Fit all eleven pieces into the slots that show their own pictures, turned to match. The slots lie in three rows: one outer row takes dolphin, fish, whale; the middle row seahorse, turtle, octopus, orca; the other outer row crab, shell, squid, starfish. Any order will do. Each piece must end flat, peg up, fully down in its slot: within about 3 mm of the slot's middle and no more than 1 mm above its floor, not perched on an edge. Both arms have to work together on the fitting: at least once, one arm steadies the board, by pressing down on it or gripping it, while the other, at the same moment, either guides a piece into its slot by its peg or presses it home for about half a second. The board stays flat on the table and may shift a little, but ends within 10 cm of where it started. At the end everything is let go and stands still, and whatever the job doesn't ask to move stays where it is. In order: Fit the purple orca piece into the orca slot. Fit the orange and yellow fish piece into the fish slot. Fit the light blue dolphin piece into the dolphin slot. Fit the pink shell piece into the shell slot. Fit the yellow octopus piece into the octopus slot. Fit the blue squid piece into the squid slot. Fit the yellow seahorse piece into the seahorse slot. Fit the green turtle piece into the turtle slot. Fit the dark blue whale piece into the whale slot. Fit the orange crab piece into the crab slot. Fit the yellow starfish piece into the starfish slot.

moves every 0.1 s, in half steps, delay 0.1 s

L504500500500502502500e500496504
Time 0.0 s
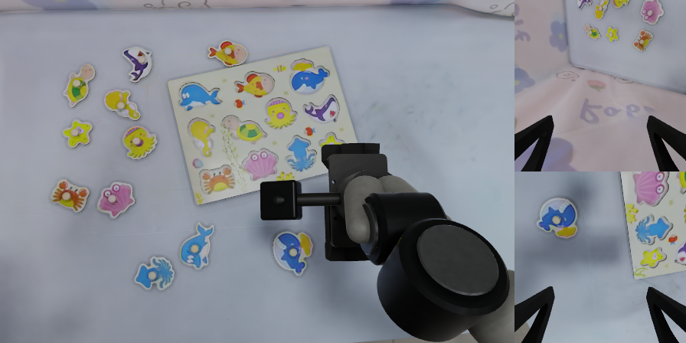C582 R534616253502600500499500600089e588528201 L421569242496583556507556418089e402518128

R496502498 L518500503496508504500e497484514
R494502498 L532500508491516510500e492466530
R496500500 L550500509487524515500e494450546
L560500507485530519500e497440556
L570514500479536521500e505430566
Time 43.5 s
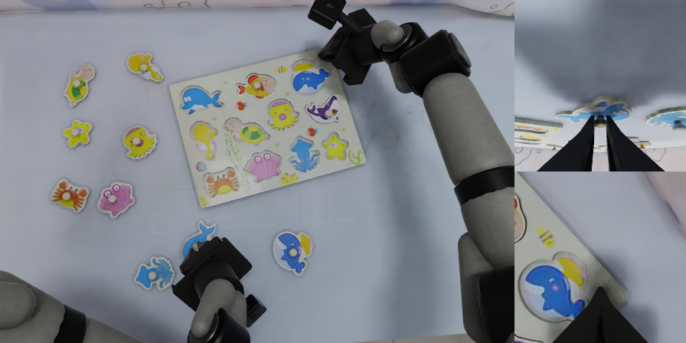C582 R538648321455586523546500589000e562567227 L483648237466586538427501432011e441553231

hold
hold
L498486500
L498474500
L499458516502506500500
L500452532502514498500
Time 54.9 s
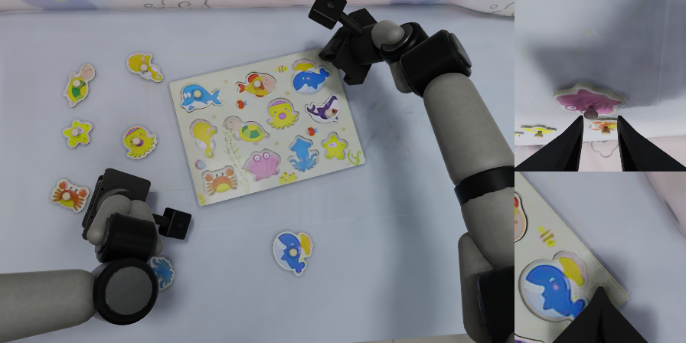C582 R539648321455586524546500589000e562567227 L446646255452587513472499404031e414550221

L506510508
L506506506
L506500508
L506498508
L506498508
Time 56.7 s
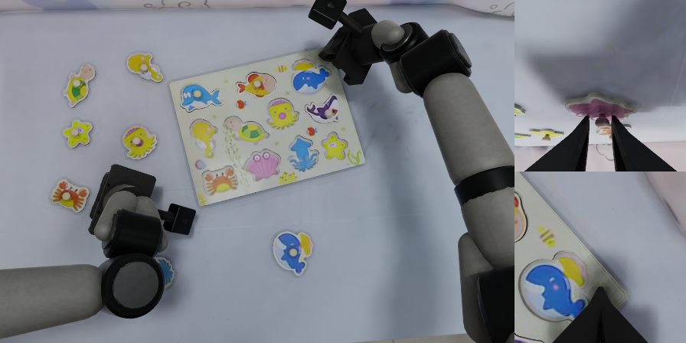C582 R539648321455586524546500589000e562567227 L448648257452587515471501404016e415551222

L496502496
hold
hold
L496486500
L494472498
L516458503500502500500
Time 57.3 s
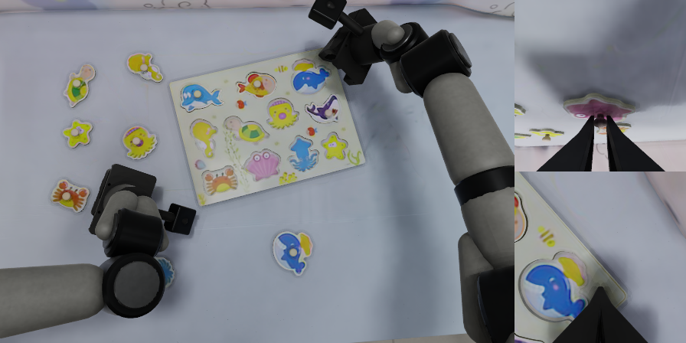C582 R539648321455586524546500589000e562567227 L448647257452586515471501404011e416551223

L540452508500506500500
L561468513500510500500
L579486514500514498500
L573496512500512500500
L565500513500512500500
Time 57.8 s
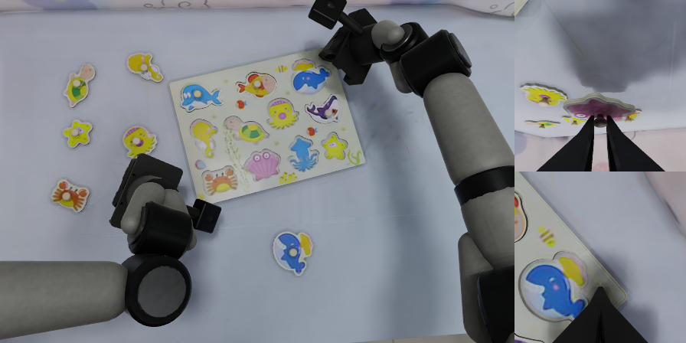C582 R539648321455586524546500589000e562567227 L460639261454586519464501407011e423546227

L571500514500514500500
L573500514500512500500
L577500514500512498500
L577500514500514498500
L577502514498514498500
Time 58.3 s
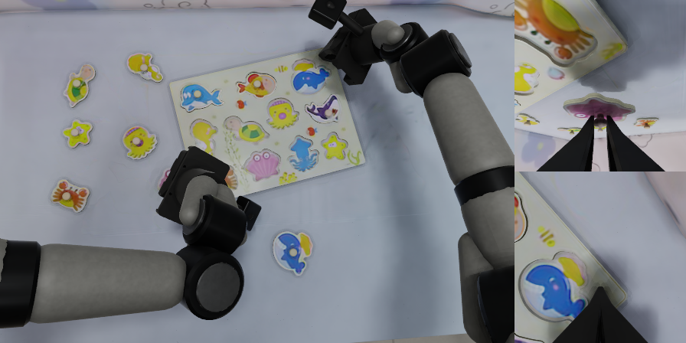C582 R539648321455586524546500589000e562567227 L476639264455586524455501410011e435548231

L581500514498512498500e561500511
L581500514500512498500e564498509
L581498514502514498500
L579498516502514498500
L571502514500514498500
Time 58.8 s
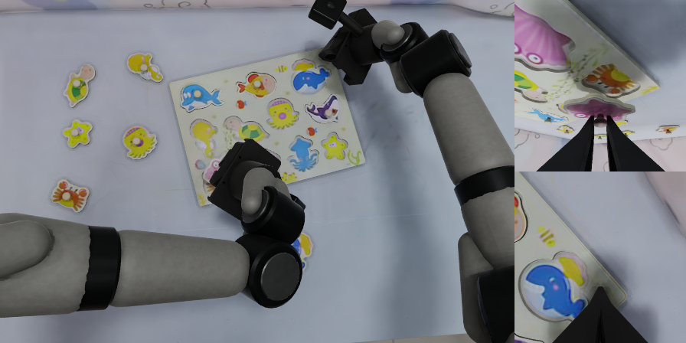C582 R539648321455586524546500589000e562567227 L494639268458586528446501416011e448549233

L566504509498512498500
L548502507500508498500
L536510504
L528520501500504500500e530508496
L524520501e528506495
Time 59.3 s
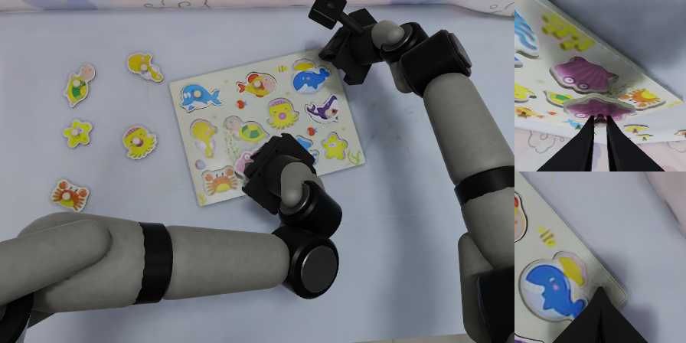C582 R539648321455586524546500589000e562567227 L506641271460586531441502419011e457552233

L522516499500506498500
L518514501
L510512499
L506512498
L504516498
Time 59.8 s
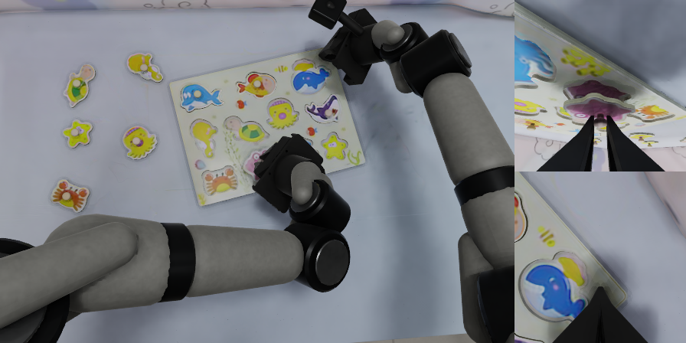C582 R539648321455586524546500589000e562567227 L509644272461587531440502420011e461554232

L502518498
L504516498
L504508498
L504504498
L502504498
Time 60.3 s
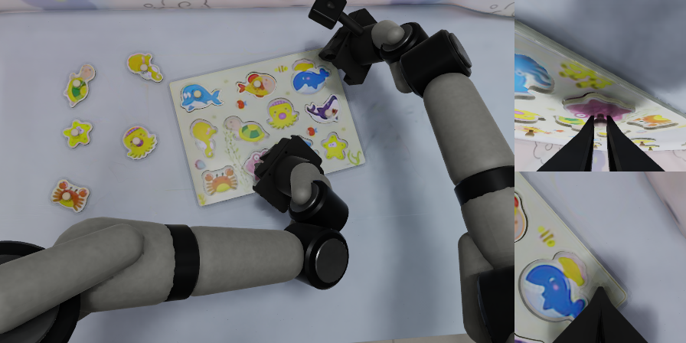C582 R539648321455586524546500589000e562567227 L509646272461587531440502420011e462555231

L502504498
L504504496
L502504496
L502504498
L502504498
L502502496
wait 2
L498502498
L496502498
L494502500
L492502502
L500502504
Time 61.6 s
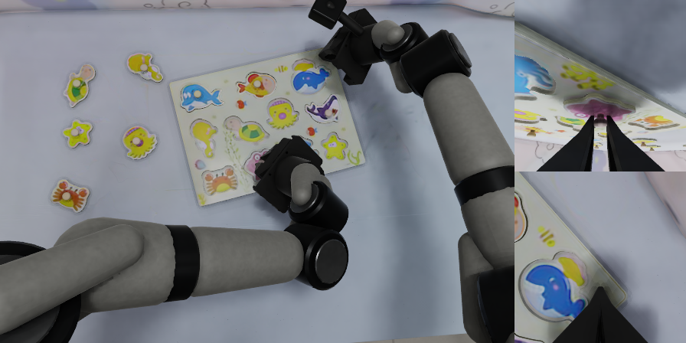C582 R539648321455586524546500589000e562567227 L510646272462587532439503421011e462556231

L504502508
L506500504
L498502502
L494504500
L496502500
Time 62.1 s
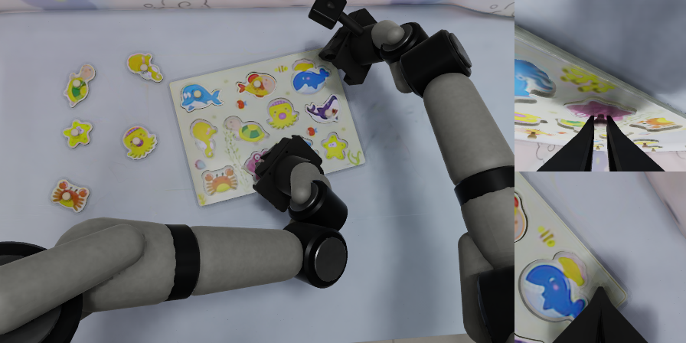C582 R539648321455586524546500589000e562567227 L510647272462586532439502421011e462556231

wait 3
L502500498500500500522
L506498498500500500522
L502482500500500500514
L496466506
L478448509502502502500
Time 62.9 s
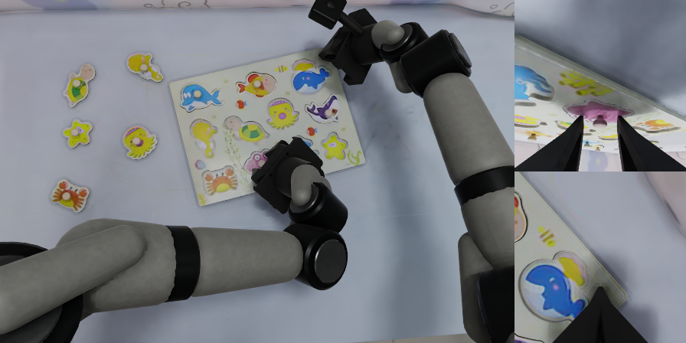C582 R539648321455586524546500589000e562567227 L510646272462587532437502422031e461555231

L457440512502502502500
L433452518502504504500
L421468524504506504500
L419482520504508504500
L423486518504510504500
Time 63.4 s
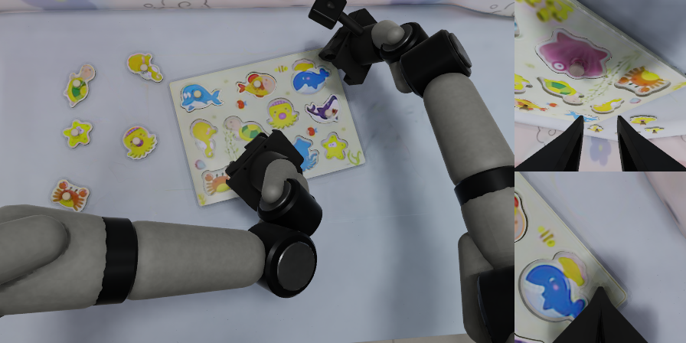C582 R539648321455586524546500589000e562567227 L499637273463586536432502426031e450545233

L423490520504512504500
L421492520504510504500
L421490520504508504500
L421490518504510502500
L423492518504510502500
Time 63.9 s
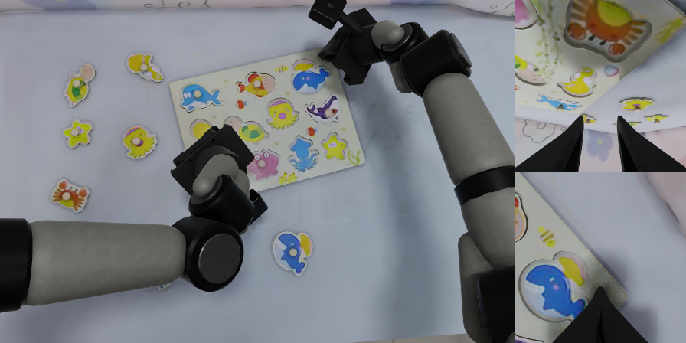C582 R539648321455586524546500589000e562567227 L482637276465584541425501434031e436539232

L421492520504510504500
L425490520506510504500
L431490518506510502500
L453490512504504502500
L463492510502504502500
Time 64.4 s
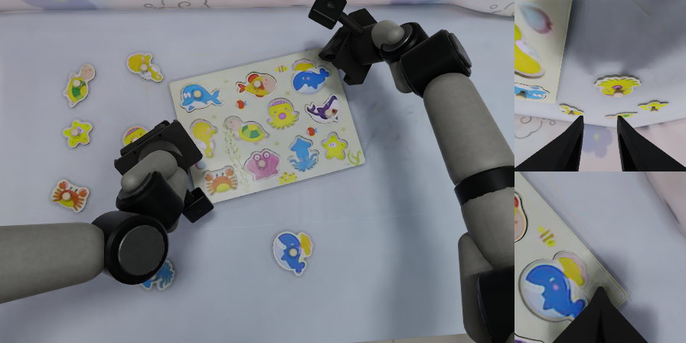C582 R539648321455586524546500589000e562567227 L464637279467582546419500441031e425534228

L469496512502506500500
L469498512504506500500
L463498510
L473494511502502502500
L485492511
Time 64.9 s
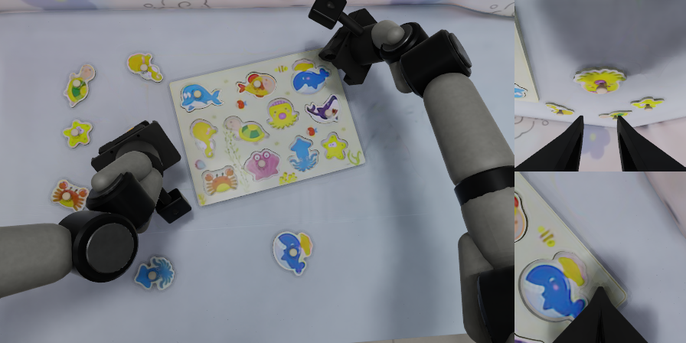C582 R539648321455586524546500589000e562567227 L458638280469582548417501445031e421533226

L491496510e492506496
L496504508e494512498
L494512502
L498510504
L498504508
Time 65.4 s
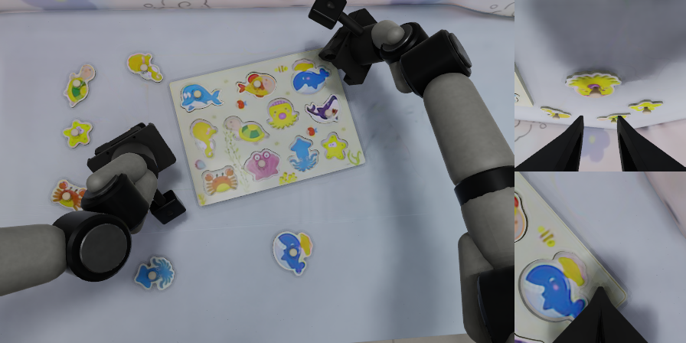C582 R539648321455586524546500589000e562567227 L456640280469582548416500446031e420534225

L502500508
L502496508
L500492508
L498492508
L500492508
L500494508
L500496506
L500496504
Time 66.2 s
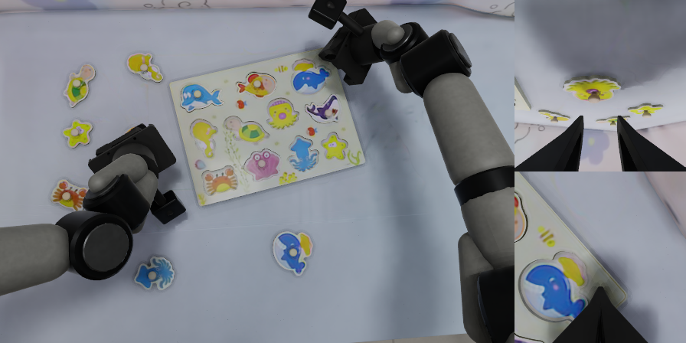C582 R539648321455586524546500589000e562567227 L456641280469582548416500446031e420535225

L500496502
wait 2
L504504508
L507508514
L505514514
L504524498
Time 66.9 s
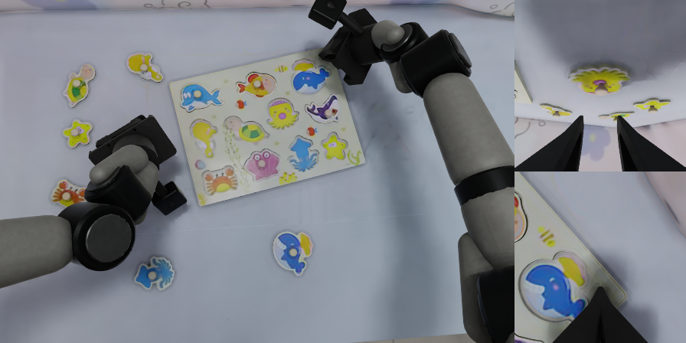C582 R539648321455586524546500589000e562567227 L456641283468581549417501445031e421536226

L502524494
L502520498
L502516500
L502516498
L504516498
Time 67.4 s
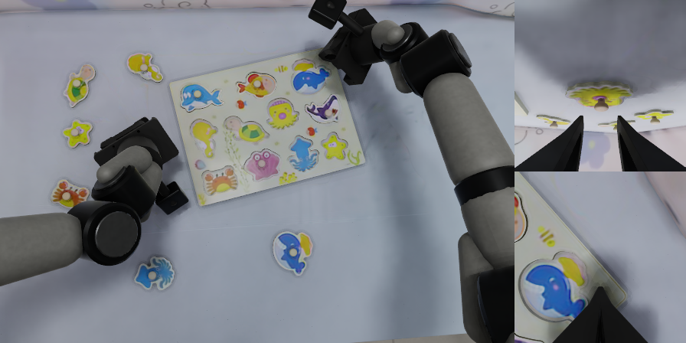C582 R539648321455586524546500589000e562567227 L456645283467581548417500444031e422539226

L502514498
L502510498
L502504498
L502504500
hold
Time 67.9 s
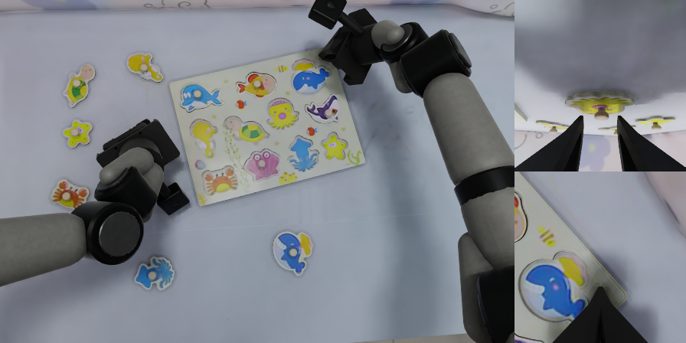C582 R539648321455586524546500589000e562567227 L456647283467581548417500444031e422541227

hold
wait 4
L501504490
L501508482
L503506486
L503504490
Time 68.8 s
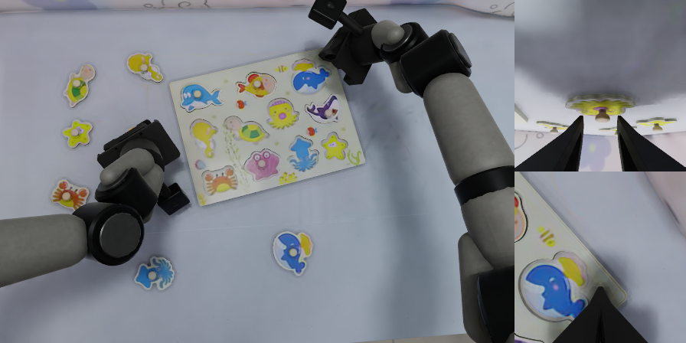C582 R539648321455586524546500589000e562567227 L456647283468581549417500445031e422541227

L502502494498500500476
L502500496500500500476
L500500496500500500488
L500500496
L500500496
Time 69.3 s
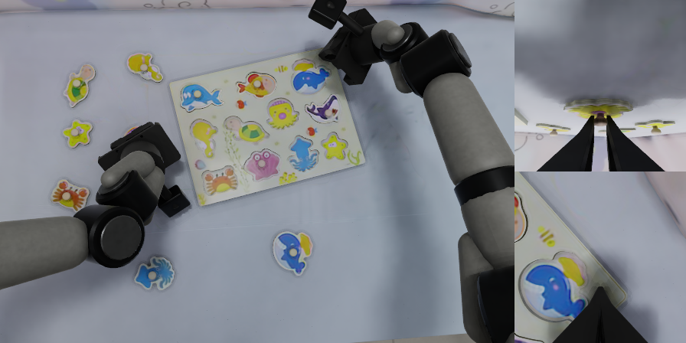C582 R539648321455586524546500589000e562567227 L456648282468581549417500445011e422541227

hold
L496486500
L494472502
L518456509500502500500
L531448516502504500500
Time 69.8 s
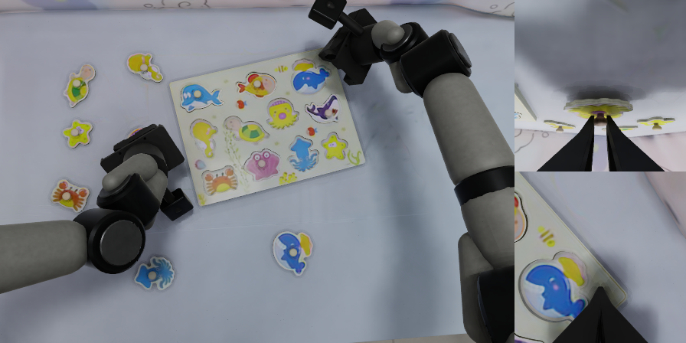C582 R539648321455586524546500589000e562567227 L458645281469582549416501446011e422540227

L559464515502510500500
L575480520500512500500
L577490520500512500500
L569494522502510500500
L569498520502512500500
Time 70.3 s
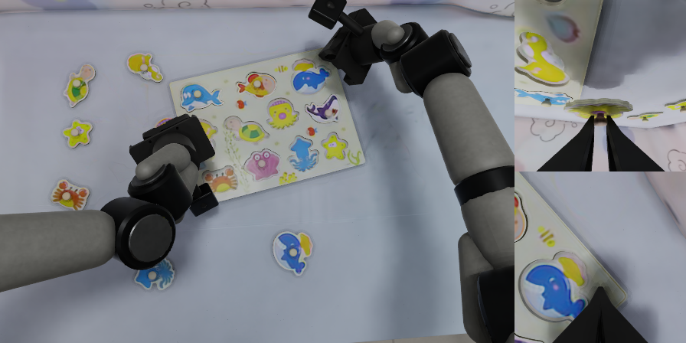C582 R539648321455586524546500589000e562567227 L472639284473581552412500453011e428537229

L573500518500512498500
L575498518500512498500
L573498520500512500500
L571498518500512500500e534524510
L575496518502512500500e536526508
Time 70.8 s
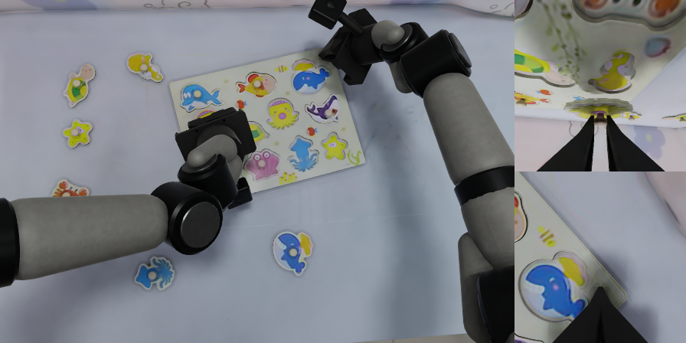C582 R539648321455586524546500589000e562567227 L489639288479581555407500464011e438540232

L573500516500510500500
L571502514500510500500
L575498518500512498500
L571500516500512500500
L563500515502510498500
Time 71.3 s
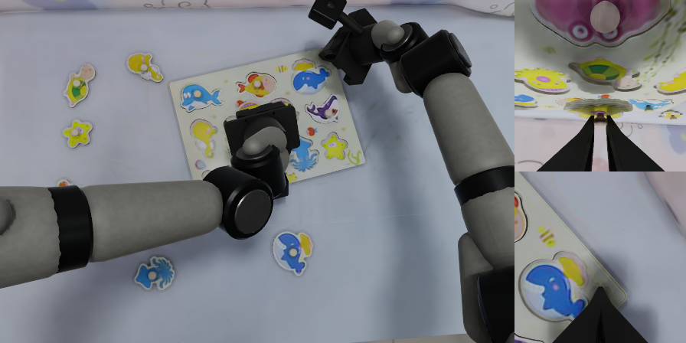C582 R539648321455586524546500589000e562567227 L506639292484581557404500473011e447545234

L548500511500506498500
L534510508500504498500
L526514509
L524518505500504498500
L522514503
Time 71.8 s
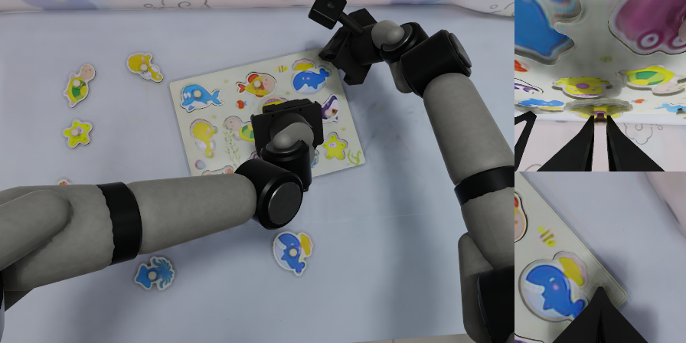C582 R539648321455586524546500589000e562567227 L516641294487580558402500478011e455549233

L516510505
L510508505
L506510504
L504512504
L500514504
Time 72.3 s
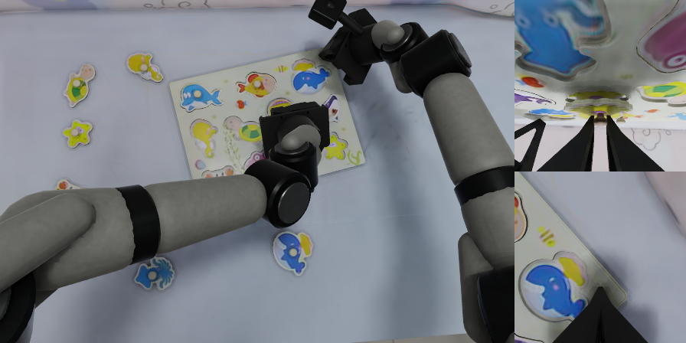C582 R539648321455586524546500589000e562567227 L519644294488580558402501479011e457552233

L500512502
L502506502
hold
hold
hold
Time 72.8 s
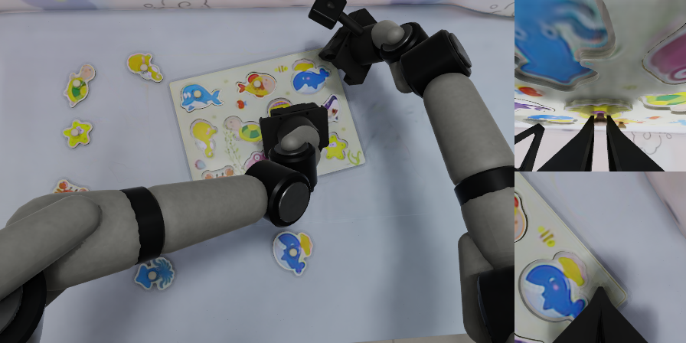C582 R539648321455586524546500589000e562567227 L519646294489581558402501479011e458553233

hold
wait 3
L496504502498500502500
L494508502
L492506504
L494506504
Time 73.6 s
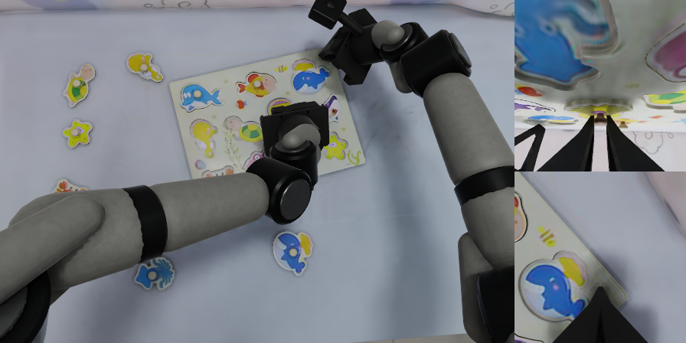C582 R539648321455586524546500589000e562567227 L519646295488581558402500480011e459553232

L492506504
L490504501
L496504504
L502506508
L502506506
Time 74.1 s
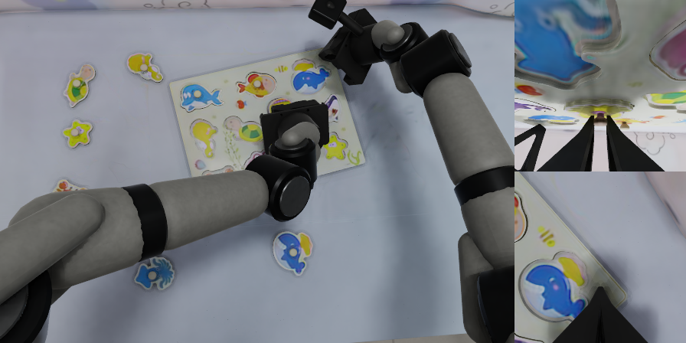C582 R539648321455586524546500589000e562567227 L519646296489581558402501480011e459553232

L498508498498500502505
L492510496
L492510496
L494508496
L494508498
L494508496
L494508496
L494506498
L494508496
L494508496
L494504496
L494500496500498502500
L490500495
L488500493
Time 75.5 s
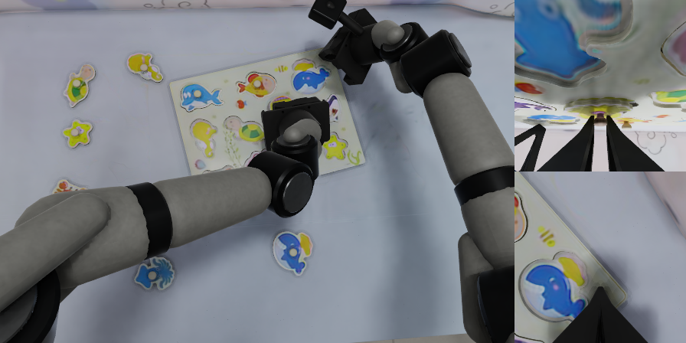C582 R539648321455586524546500589000e562567227 L519646297488580558402500480011e460553232

L484504499
L484504505
L484504507
L490504501
L492506498
L492506498
L490506497
L490506497
L492506498
L492506498
L490506497
L492506498
L492506498
L494504498498498502500
L494502500498498504500
L490502497
